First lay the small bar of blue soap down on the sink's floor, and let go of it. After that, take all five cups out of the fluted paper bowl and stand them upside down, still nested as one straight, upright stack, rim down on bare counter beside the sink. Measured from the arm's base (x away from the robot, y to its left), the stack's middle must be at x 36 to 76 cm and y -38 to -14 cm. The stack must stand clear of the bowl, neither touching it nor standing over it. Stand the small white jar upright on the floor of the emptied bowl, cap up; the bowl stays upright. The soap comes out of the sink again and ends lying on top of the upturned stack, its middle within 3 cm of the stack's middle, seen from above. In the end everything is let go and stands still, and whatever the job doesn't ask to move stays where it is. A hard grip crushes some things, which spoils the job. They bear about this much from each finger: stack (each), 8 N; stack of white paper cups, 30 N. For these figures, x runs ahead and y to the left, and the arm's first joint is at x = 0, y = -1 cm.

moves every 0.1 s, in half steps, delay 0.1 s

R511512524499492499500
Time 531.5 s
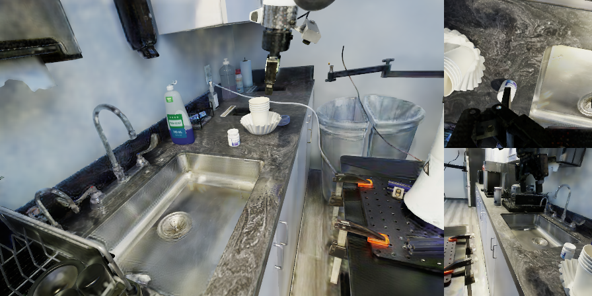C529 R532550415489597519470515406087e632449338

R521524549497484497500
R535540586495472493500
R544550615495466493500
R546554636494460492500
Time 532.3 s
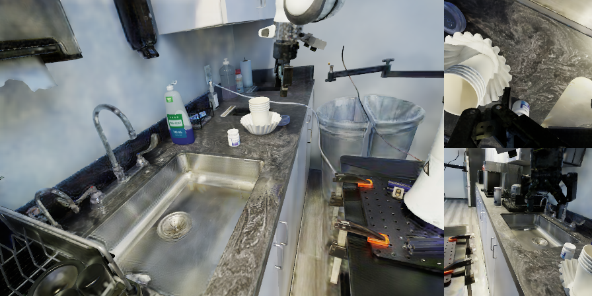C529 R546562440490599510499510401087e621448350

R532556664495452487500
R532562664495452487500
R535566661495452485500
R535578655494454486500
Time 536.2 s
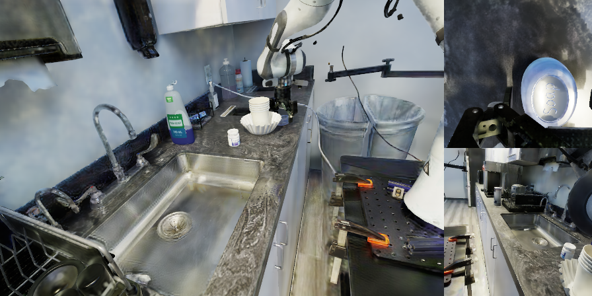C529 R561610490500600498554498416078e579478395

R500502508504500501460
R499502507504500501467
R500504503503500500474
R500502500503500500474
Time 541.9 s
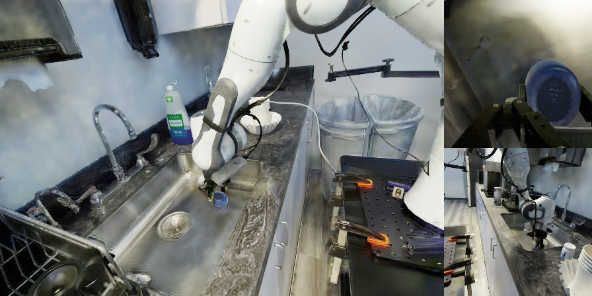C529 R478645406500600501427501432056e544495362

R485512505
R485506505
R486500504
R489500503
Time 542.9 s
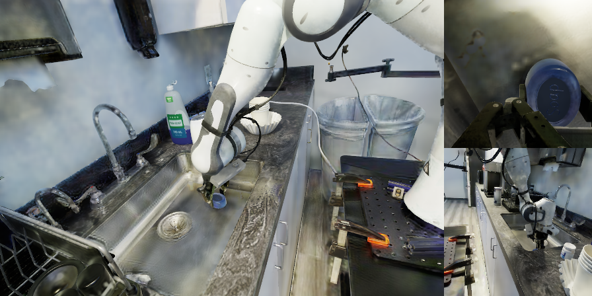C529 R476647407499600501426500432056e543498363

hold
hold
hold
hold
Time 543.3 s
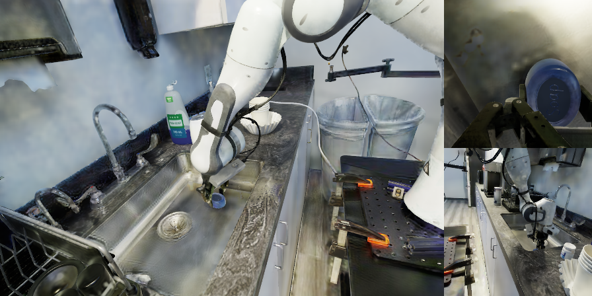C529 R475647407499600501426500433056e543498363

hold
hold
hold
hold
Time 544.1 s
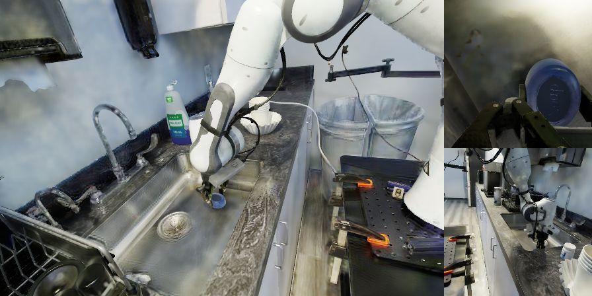C529 R476647407500600500426500433060e543498363

R501498501500500500522
R499494504500500500512
R497492506
R497492506
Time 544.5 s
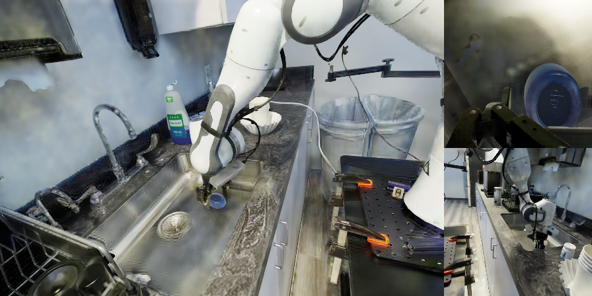C529 R476648406500600499426500433087e543499363

R499492504
R500494503
R501494501
R501494501
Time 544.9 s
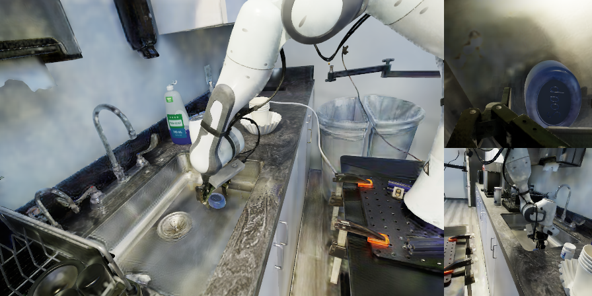C529 R476648407500600499426500433087e543499363

R501496501
R501496501
R501474501501498499500
R503454500503496497500
R507422504504486490500
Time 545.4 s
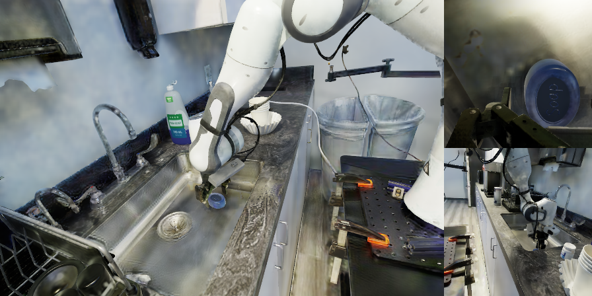C529 R475646407500600499426499433087e543497363

R512400505505474480500
R523386510510456466500
R528380517511444456500
R535384529513434450500
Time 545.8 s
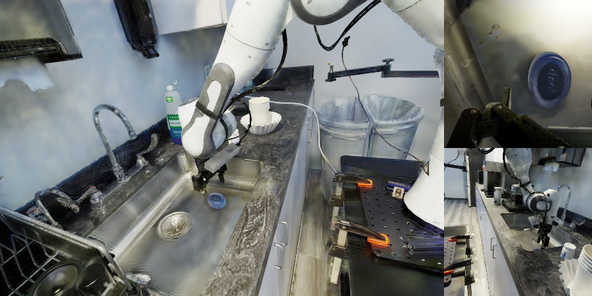C529 R477632408511599500435507425087e546491360

R540390542514428445500
R550400556514424443500
R556406564514422440500
R562410572513422441500
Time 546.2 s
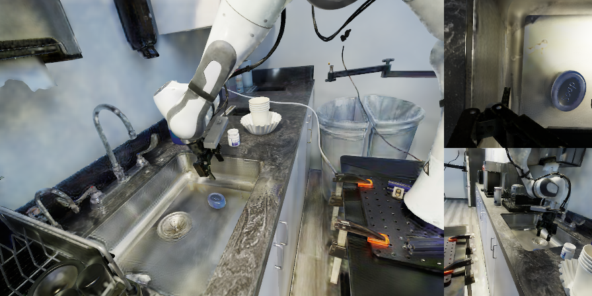C529 R484614413535593513468525409087e548486356

R565412577513420441500
R571416583513420441500
R574418586513420441500
R584424586511422440500
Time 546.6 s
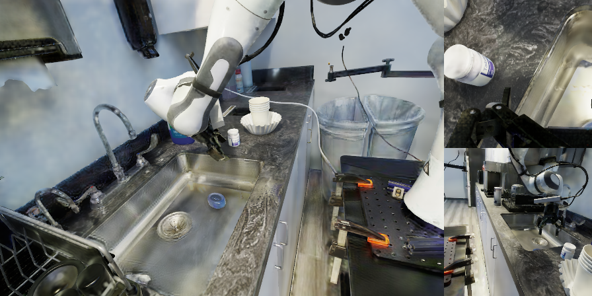C529 R494601425553578535513533407087e548484353

R591430588510422439500
R598440591507422439500
R600448596506420440500
R597470601503420443500
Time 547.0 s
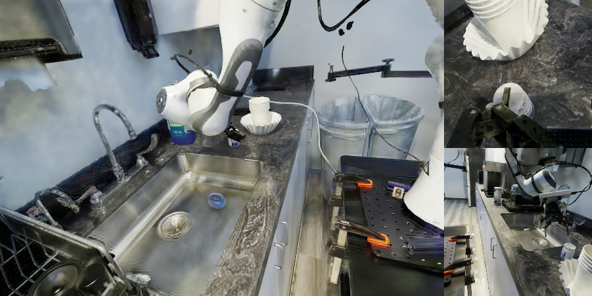C529 R508589441558556560554528421087e551480351

R596490603500420443500
R584510589496430451500
R570524577495438458500
R542530549494454471500
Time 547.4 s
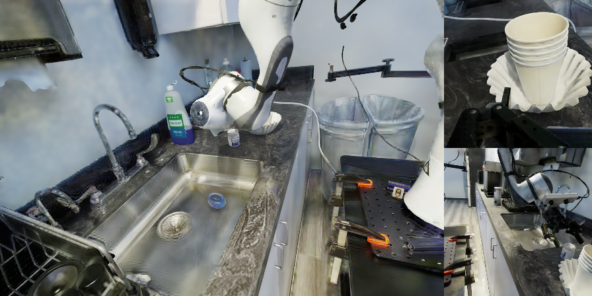C529 R523585460547536580583511446087e554476351

R521530530493466481500
R499526510492478490500
R487524499493484496500
R483524495493488499500
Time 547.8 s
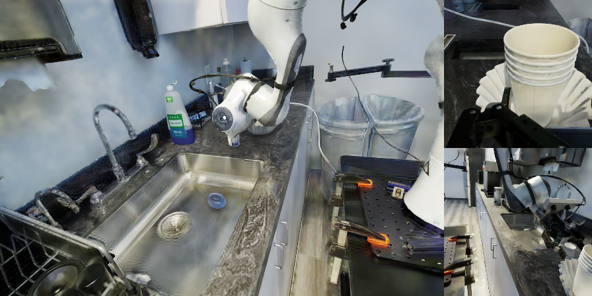C529 R530586466541532586590502456087e555475352

R483522495493488499500
R483522495493488499500
R484522494493488499500
R488520495496492499500
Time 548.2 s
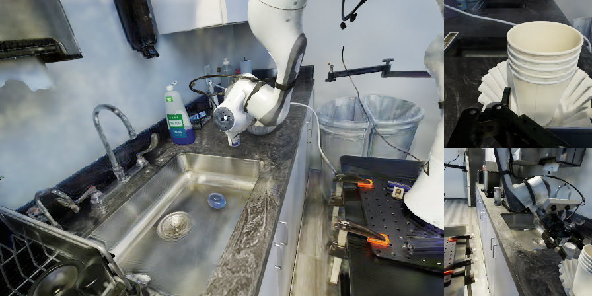C529 R529587466539533586591501459087e555475352

R494512497496494499500
R496506499
hold
hold
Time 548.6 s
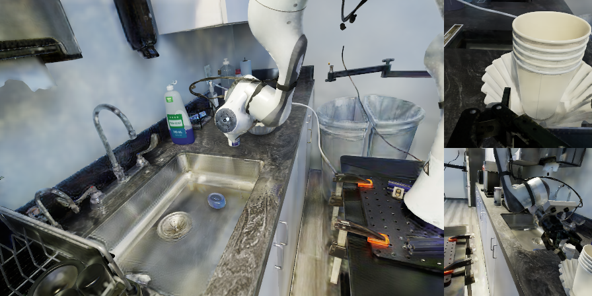C529 R528589466536534587592500461087e555475352

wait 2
R505502510
R507506519
R512512532
R516518542
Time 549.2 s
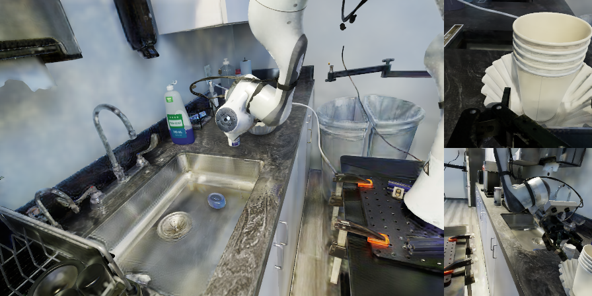C529 R528589467536534587592500462087e555476353

R517522547
R514522550
R510520549
R505520548
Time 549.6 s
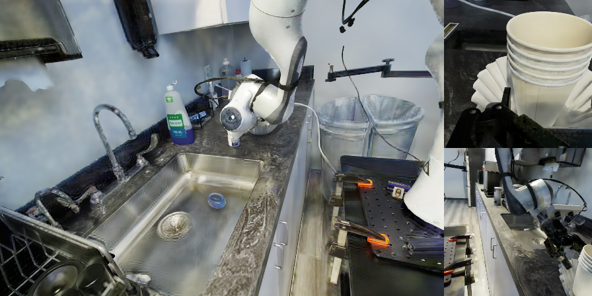C529 R532591472536535586592498462087e554477355

R504518544
R502518540
R500516533504502504500
R497514527504502504500
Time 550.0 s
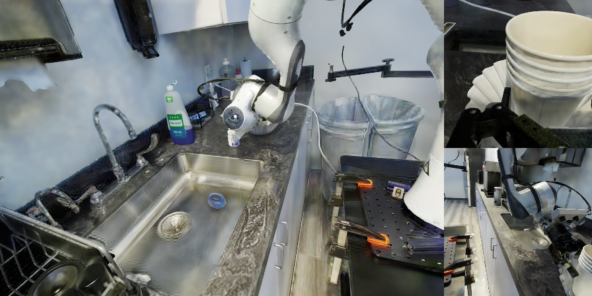C529 R534593477537535586592497462087e552480358

R495510520503502506500
R494508516503502506500
R494506513503502506500
R495506512503502506500
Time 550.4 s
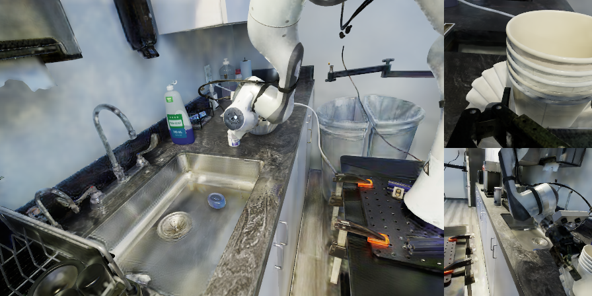C529 R534593478537534586592497462087e551481358

R495506512503502506500
R496508510503502506500
R496508510
R496508507
R496506502
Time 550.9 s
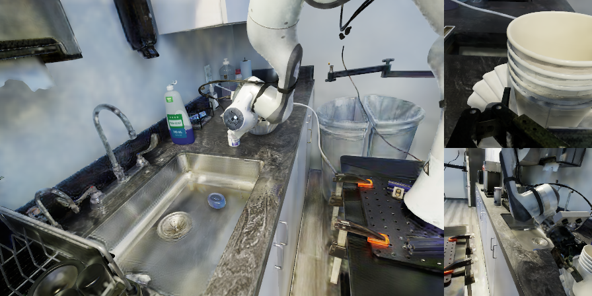C529 R534594480537534587592500461087e551482359

R496504499
R497502497
hold
hold
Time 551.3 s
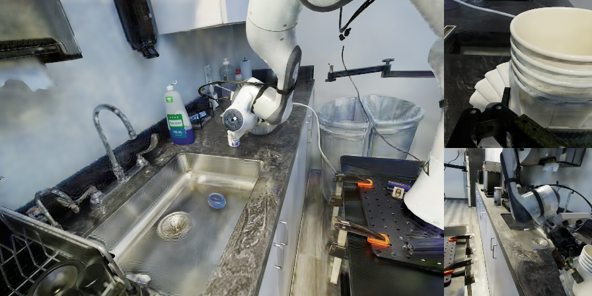C529 R533595480536534587592500461087e551483360

R501496499
R501496499
R501496499
R501496499
R501496499
R501496499
R501496499
R501496499
R501496499
R503496497
R503496497
R503498497
R503498497
R503500497
R503500497
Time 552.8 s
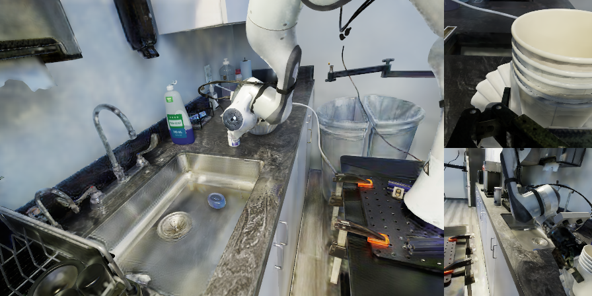C529 R533594480536534587592501461087e551482360

R503500497
R504500498499500499491
R504500498499500499491
R501500499499500499493
hold
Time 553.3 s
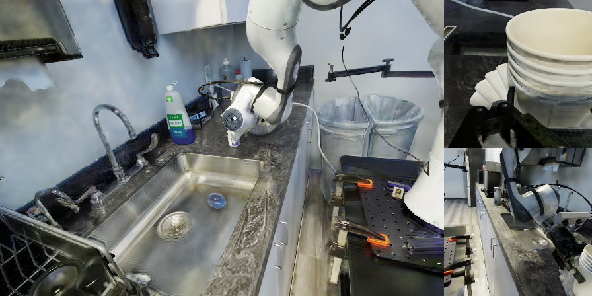C529 R533594480537534587592500461078e551482360

hold
hold
hold
hold
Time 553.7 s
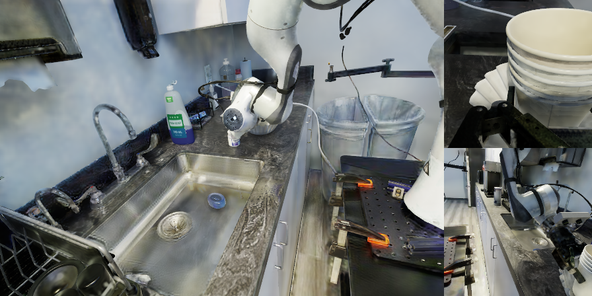C529 R533594480537534587592500461078e551482360

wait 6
R500482500
R500462500
R500434500505504510500
R500416497508506518500
R495408493517512535500
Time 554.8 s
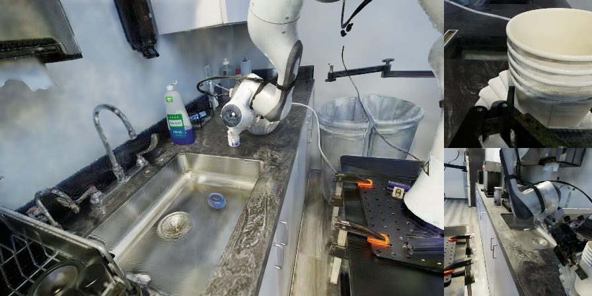C529 R532590480537534587592502461078e553479359

R489408488525518547500
R476420481533522559500
R468434476537524566500
R456450474539526570500
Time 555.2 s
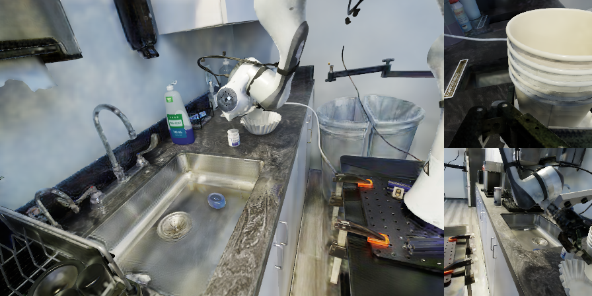C529 R530577480536533587585526455078e559472358

R452460473542528573500
R444466476543528574500
R435468479543528574500
R431474481545526576500
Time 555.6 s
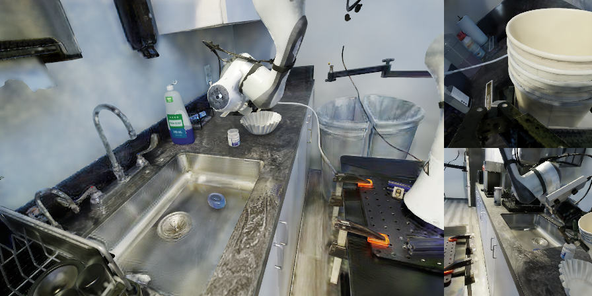C529 R523571475536530588563562453078e560471354

R428480484546526574500
R427488485550524573500
R424494485553522572500
R421498486557520571500
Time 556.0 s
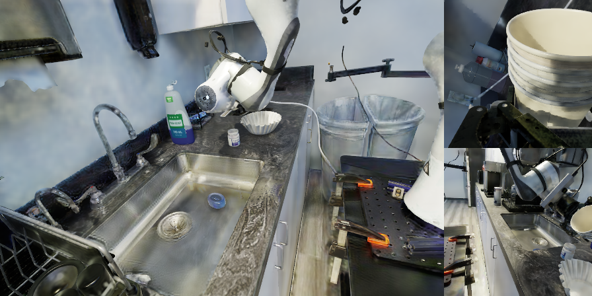C529 R515567472537527589529588462078e557472351

R421500486559518569500
R419502486560516568500
R419502486563512568500
R419504486563510568500
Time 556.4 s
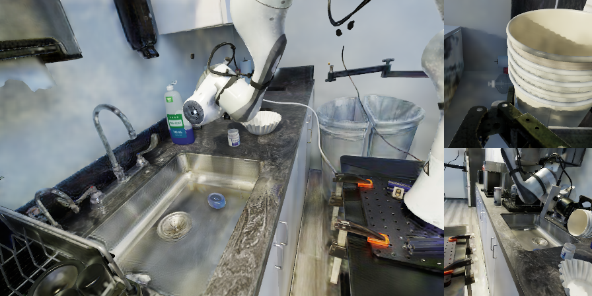C529 R506566469538517591493599484078e551479347

R419506486566506568500
R419508486566504568500
R419508486566500568500
R420510484566496568500
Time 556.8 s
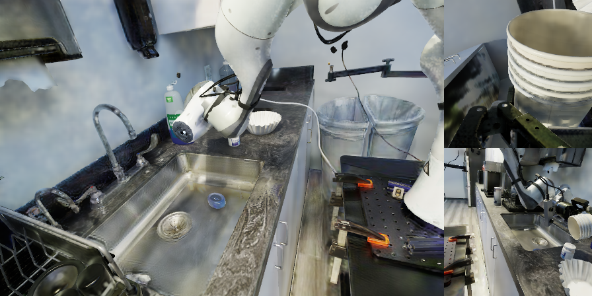C529 R497566467539504592460591512078e544490343

R420510484566494568500
R420512484566490568500
R418514483567488566500
R420518481567484566500
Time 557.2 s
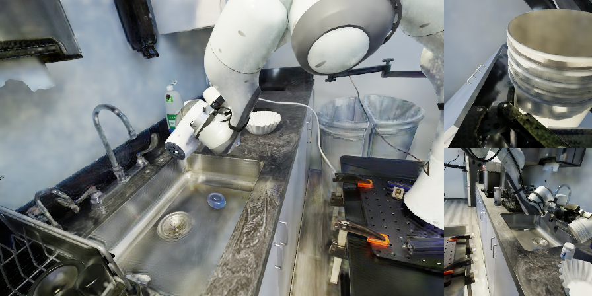C529 R489568464539490591430562536078e538504341

R421524480567482566500
R425532481565478562500
R428540481562476559500
R438556485553478548500
